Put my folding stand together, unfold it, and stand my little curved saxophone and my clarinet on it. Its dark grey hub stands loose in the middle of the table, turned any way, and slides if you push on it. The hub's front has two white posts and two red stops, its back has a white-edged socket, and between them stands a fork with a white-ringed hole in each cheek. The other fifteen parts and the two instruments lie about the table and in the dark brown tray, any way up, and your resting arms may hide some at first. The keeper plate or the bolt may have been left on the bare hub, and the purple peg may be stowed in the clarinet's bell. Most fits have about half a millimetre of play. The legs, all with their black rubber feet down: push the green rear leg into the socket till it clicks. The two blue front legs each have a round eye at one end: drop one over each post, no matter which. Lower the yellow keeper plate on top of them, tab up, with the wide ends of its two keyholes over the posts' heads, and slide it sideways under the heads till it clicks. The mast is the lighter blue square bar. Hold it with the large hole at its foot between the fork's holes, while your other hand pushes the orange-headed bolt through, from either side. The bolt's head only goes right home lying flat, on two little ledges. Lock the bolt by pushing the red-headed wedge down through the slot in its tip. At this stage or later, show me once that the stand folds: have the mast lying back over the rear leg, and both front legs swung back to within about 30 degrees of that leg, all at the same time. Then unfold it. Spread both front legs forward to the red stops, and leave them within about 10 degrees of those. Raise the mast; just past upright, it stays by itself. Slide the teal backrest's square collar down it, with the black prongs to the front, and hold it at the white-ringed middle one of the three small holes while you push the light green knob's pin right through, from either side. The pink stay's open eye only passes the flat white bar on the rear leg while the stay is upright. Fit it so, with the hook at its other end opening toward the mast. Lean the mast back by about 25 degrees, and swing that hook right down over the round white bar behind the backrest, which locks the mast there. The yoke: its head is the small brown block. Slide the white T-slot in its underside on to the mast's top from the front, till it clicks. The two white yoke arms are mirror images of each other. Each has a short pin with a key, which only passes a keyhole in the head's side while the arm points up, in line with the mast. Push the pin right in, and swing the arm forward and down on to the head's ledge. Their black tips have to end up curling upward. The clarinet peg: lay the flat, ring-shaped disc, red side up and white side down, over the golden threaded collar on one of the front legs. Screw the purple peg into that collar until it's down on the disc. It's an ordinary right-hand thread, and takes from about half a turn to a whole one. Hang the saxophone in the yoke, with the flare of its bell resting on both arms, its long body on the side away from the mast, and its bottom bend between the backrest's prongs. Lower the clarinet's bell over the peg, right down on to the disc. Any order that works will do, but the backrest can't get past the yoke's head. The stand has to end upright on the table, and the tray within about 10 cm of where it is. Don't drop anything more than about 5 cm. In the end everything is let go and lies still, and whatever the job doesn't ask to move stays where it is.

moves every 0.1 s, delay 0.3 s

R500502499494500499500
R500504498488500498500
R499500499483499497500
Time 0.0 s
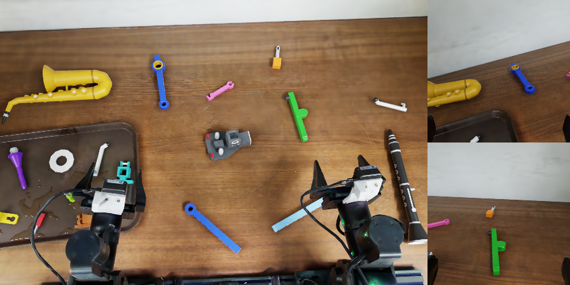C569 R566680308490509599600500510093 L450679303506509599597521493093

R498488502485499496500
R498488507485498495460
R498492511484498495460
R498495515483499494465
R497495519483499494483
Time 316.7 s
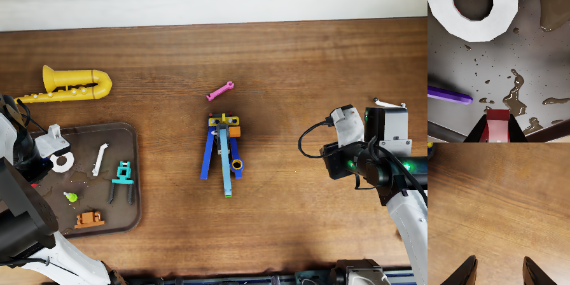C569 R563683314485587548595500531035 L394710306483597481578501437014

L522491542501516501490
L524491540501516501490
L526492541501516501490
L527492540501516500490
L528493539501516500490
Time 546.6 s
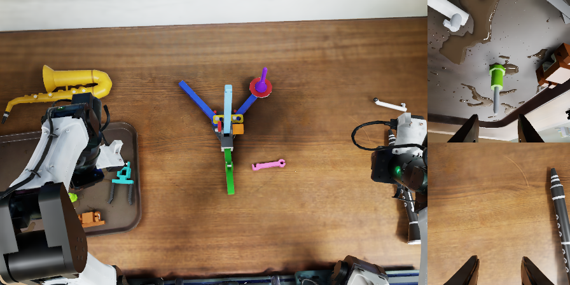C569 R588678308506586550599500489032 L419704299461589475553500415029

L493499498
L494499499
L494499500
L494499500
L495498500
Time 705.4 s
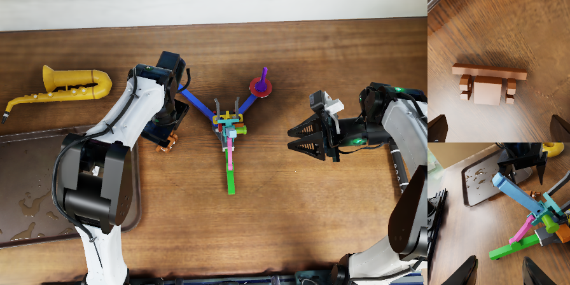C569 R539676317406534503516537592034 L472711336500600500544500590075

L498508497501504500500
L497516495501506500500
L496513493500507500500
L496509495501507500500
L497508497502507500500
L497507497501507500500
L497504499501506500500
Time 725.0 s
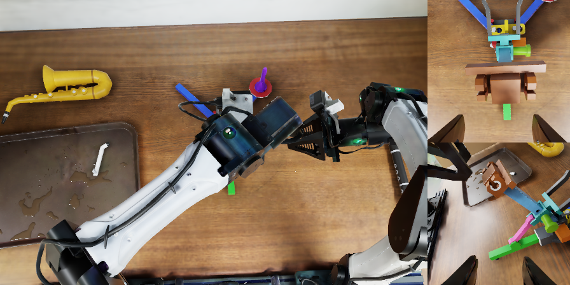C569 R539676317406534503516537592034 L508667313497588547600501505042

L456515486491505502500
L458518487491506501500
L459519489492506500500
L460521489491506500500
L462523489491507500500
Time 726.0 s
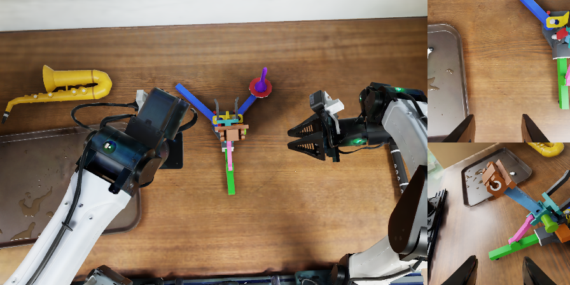C569 R539676317406534503516537592034 L472666310499591542600499503034

L468531491492509498500
L469532491492509497500
L471532491492509497500
L473533491493509496500
L474535493493509496500
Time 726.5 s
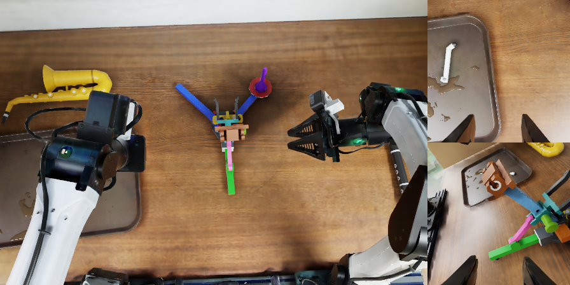C569 R539676317406534503516537592034 L455673310499592539600501501034

L475537493493509496500
L477540493492509495500
L477543493492508495500
L479542493492508494500
L482544494492508494500
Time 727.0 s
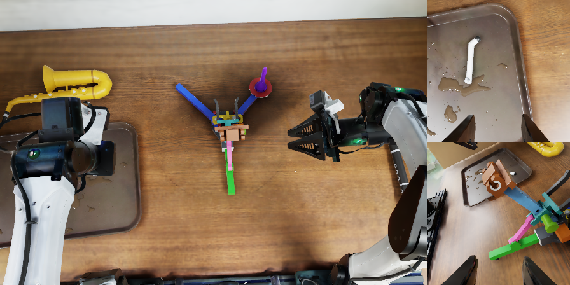C569 R539676317406534503516537592034 L440682310500594535600501497034

L485544494493508494500
L489542493493507493500
L494536491494506493500
L498532492495504493500
L502529492496503493500
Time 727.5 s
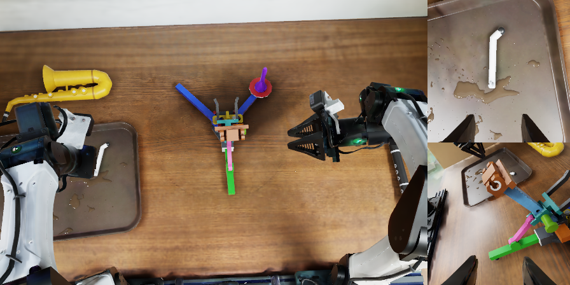C569 R539676317406534503516537592034 L427694311501595530600501491034

L504528492496502493500
L505526491496502493500
L505524491496501493500
L506523490496501493500
L506522490496500493500
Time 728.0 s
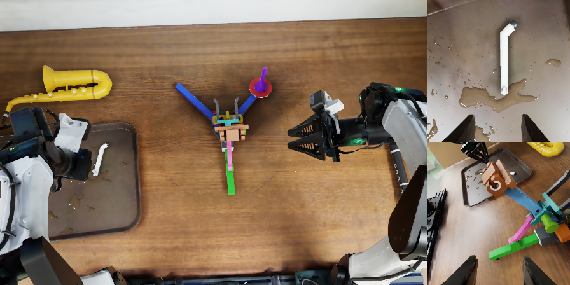C569 R539676317406534503516537592034 L423702312503596529599501488034

L506522490496500493500
L506521490496500493500
L508519489496500493500
L509516489496500493500
L509515489496500493500
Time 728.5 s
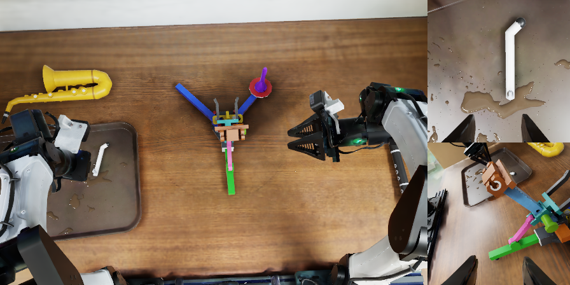C569 R539676317406534503516537592034 L421705313503596528599501487034

L509514490496500493500
L509514490497500493500
L509513490497500493500
L508511492497500494500
L506506496499500496500
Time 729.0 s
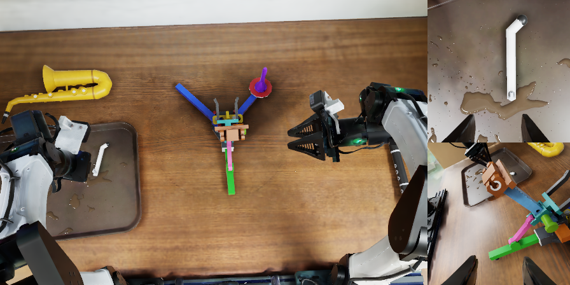C569 R539676317406534503516537592034 L421707312503596527599500486034

L504503497
L502501498
hold
hold
hold
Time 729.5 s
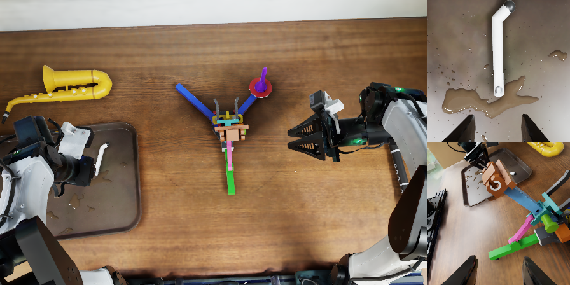C569 R539676317406534503516537592034 L423710310509596525599494486034

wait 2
L499499501
L500499503500499501500
L500499502
L500499502
L500499502
L500499502
L500499502
L500499502
L500499502
L499499502
L499499502
L500499502
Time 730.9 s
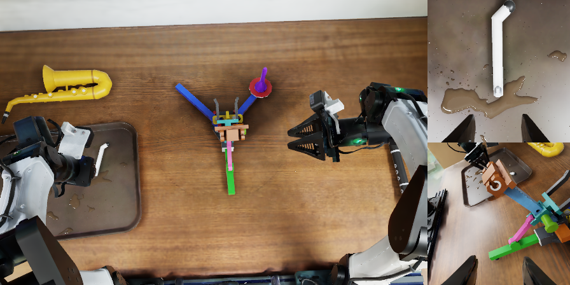C569 R539676317406534503516537592034 L423710310509596525599494487034

L500499502
L500499502
L500499502
hold
L500508504
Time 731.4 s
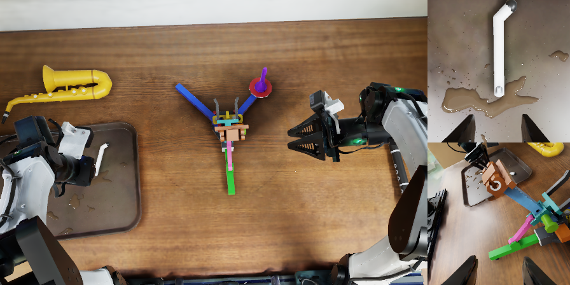C569 R539676317406534503516537592034 L423710310508597525599495488034

L501516505500500501500
L503519501
L505522495496499499500
L505523493495499499500
L506523492495499499500
L506522492495499499500
L505520491496499499500
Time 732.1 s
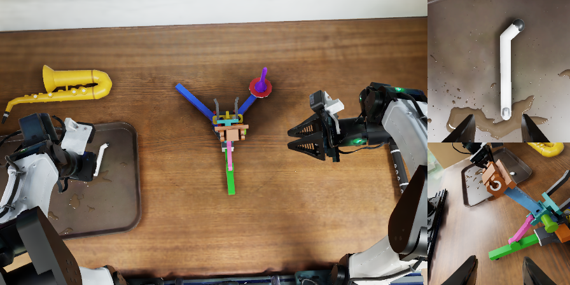C569 R539676317406534503516537592034 L422713315506596529599498487034

L505518490496499498500
L505517490495500498500
L505517491496500498500
L505517491496500499500
L505514490496500498500
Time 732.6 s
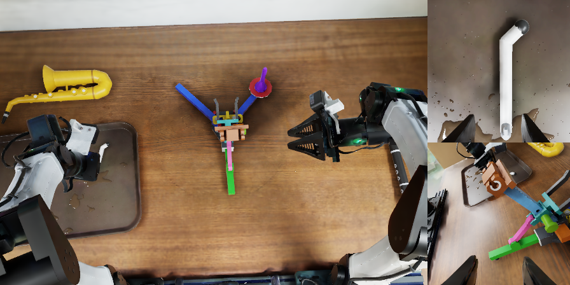C569 R539676317406534503516537592034 L423717316505596528599498488034

L505512489496500498500
L504511489496500498500
L504510489496500498500
L504510489496500498500
L504510489496500498500
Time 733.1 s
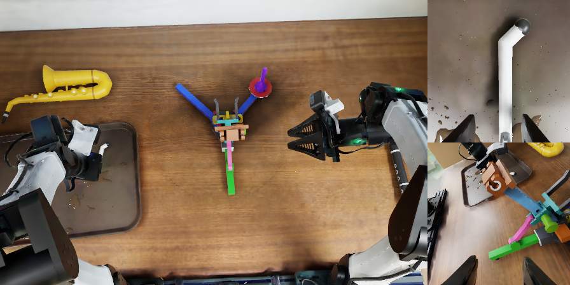C569 R539676317406534503516537592034 L423720316505596528599498488034

L504508491497500499500
L503504495
L501502498
hold
L500500500500500500466
L500500500500500500466
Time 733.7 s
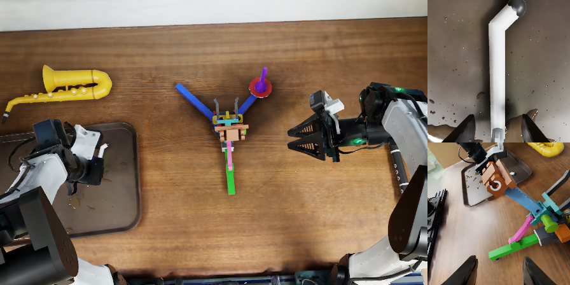C569 R539676317406534503516537592034 L424722313506597525599496488034

L500500500500500500488
L500500500500500500492
L500500500500500500492
L500500500500500500492
hold
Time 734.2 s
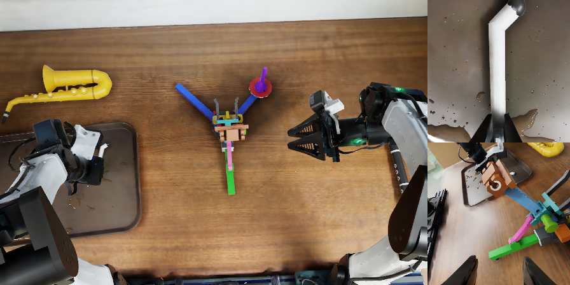C569 R539676317406534503516537592034 L424722313506597525599496488009

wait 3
R496493503499501496500 L500488500
R492487505498503492500 L500477500
R481478507496504489494 L501470504505502500492
R470472508494504488494 L500465512513503500492
R471475507492505490500 L500466516516503500492
R470480507490506491500 L508469514517506498492
R469482509491507491500 L513474511517508496492
R468481509492506492500 L516476507516508496492
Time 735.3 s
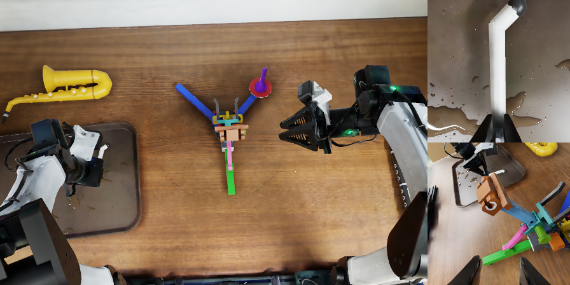C569 R533670321410543506521532592029 L425717312507596526599496488009

R466480509493506492500 L518475508517509495492
R464481510495507491500 L521475509518509495492
R465483510496506492500 L522476509517509495492
R465488511495507492500 L524476508516509495492
R464491514495507491500 L527475509517509495492
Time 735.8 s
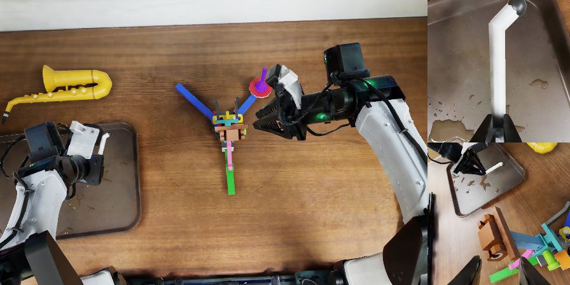C569 R519664324414552505527536589029 L429709316512589544598496481009

R464496515495506491500 L526476509516509495492
R463500515495507490500 L528476508516508494492
R462501514495507490500 L529477508517508494492
R464502512495506490500 L528478507515507494492
R464507512495507489500 L532476507516508493492
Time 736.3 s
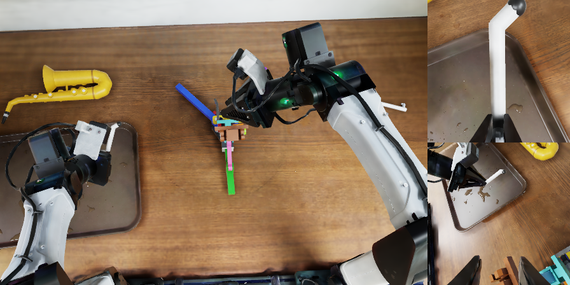C569 R504658327419559507534536587029 L437702319519578560596498472009

R463511513496507488500 L536474509519509493492
R474511510497506491500 L540472509520510492492
R487509508498505494500 L542473507519510491492
R498506506499504496500 L541474507518509491492
R499502505500502497500 L539475506518509491492
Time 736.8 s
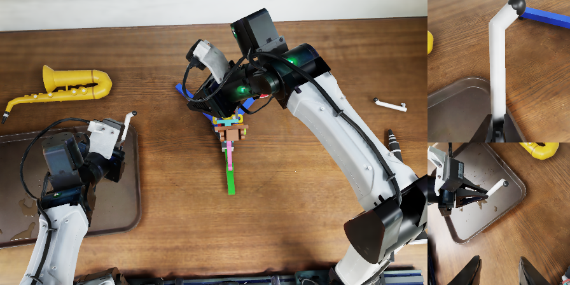C569 R488658330427567507541536584029 L448694324528560575593504463009

R499503504500501497500 L526483503511506493492
R498503504 L522488501508505494492
R499504503 L521489503508505495492
R499504501 L521488503509505496492
L515492502506504496492
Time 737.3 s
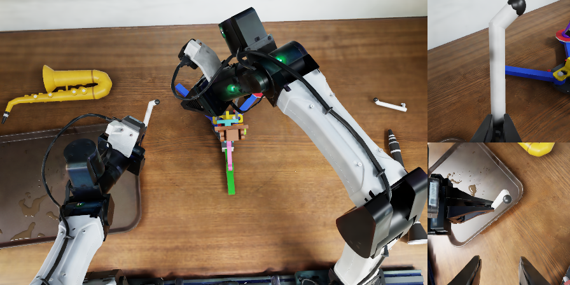C569 R487658331429570508545536582029 L462685329540536584589508454009

L512494502505503497492
R499499498 L510494502505503498492
R499500498 L510494501504503498492
L509495501504502498492
L509494501504502498492
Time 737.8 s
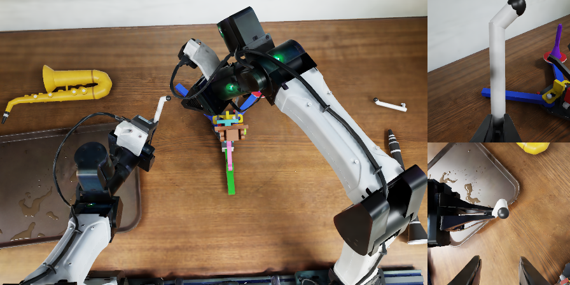C569 R487660332430571509546535582029 L468681331546524585586511450009

L508495501504502498492
L506495502504501499492
L504497501
L502498500
hold
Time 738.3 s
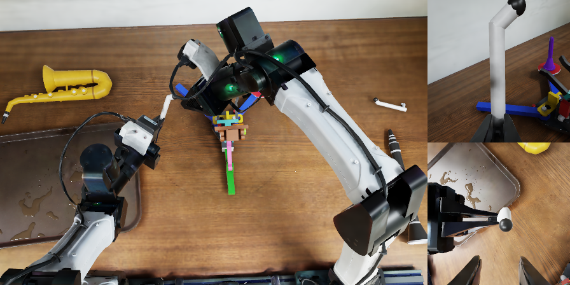C569 R487660331430571509546535582029 L472678331550517585585512448009

L500498500
L500498500
L500498500
L500498501
L500498500
L500498500
hold
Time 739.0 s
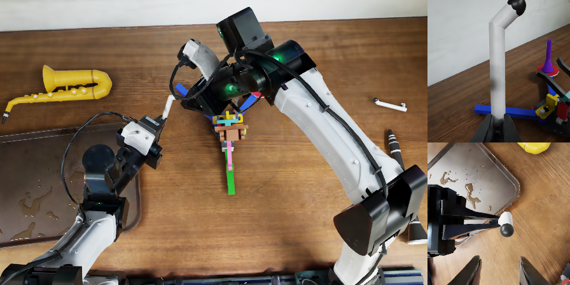C569 R487660331430571509546535582029 L473678331550516585584513448009

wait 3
R497503501500500501500
R494507502499499502500
R489512502
R486517502
R483523501497500500500
R483526501496500499500
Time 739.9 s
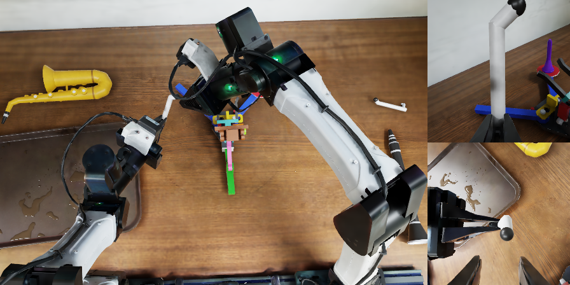C569 R486659332429570510545534583029 L473678331550516585584513448009

R489521501496501499500
R490519502497502499500
R491518502497502499500
R491518502497502498500
R494517502497501498500
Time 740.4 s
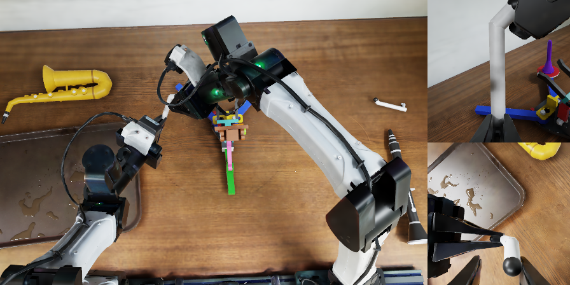C569 R479664332428569508543535583029 L473678331550516585584513448009

R495516502498501498500
R495514503
R495514502
R495516502498502498500
R494517502498502498500
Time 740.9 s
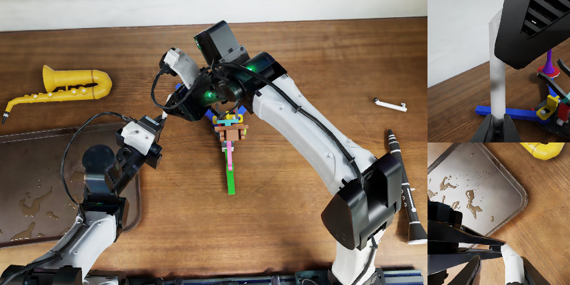C569 R476667332428569507543536583029 L473678331550516585585513448009

R495516502498501498500
R497514502498501497500
R499512502498501498500
R500509503
R501507503
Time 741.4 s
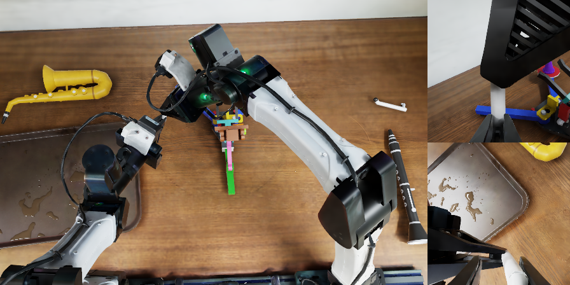C569 R474669332428569507543536583029 L473678331550516585585513448009

R501507503
R501507503
R501505502
R501503502
R501501501
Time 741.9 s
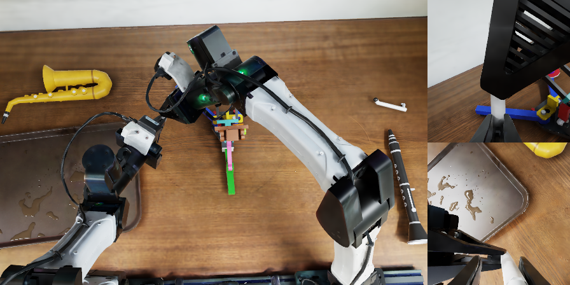C569 R474671332428569507543537582029 L473678331550516585585513448009

hold
R501501501500501500472
R500501500500500500472
R500500498500500500491
R499500498500499500491
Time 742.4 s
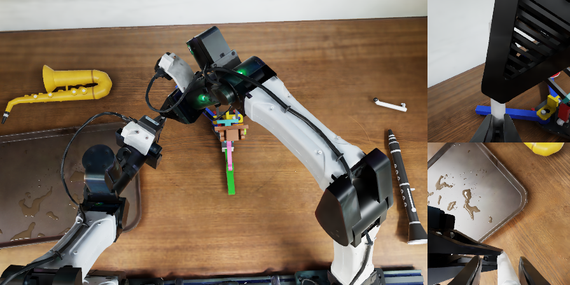C569 R474672333429570508545536582019 L473678331550516585585513448009

R499500498500499500491
R499499498
R499499498
R499499498
R499500498
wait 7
L500500501500500500516
L500500501500500500516
L500500500500500500512
R502497503
R503497504
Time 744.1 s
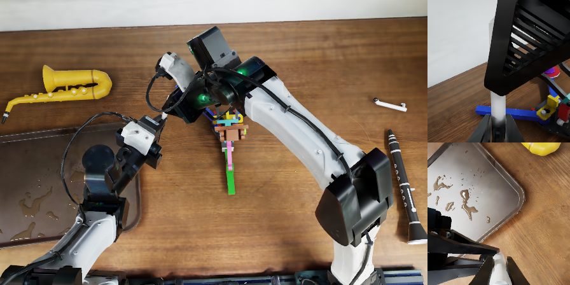C569 R474673333429570507545536582010 L473678331550516585585513448017

R503497504
R502497503
R501497502
R501497502
R501497502
R501497502
R501497502
R501497502
R501497502
R501497502
R501497502
R500497501
R500497501
R499497501
R499497500
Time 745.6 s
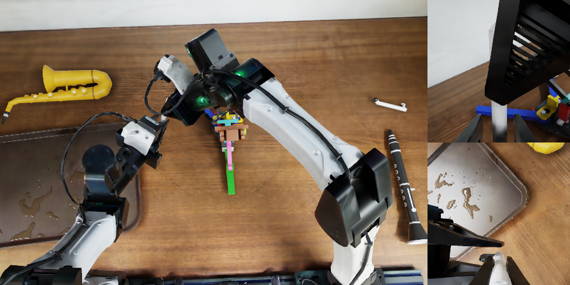C569 R474673332429570507544536582010 L473678331550516585585513448023

R499498501
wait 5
L494499493
L489497485
L491498485
L491500483
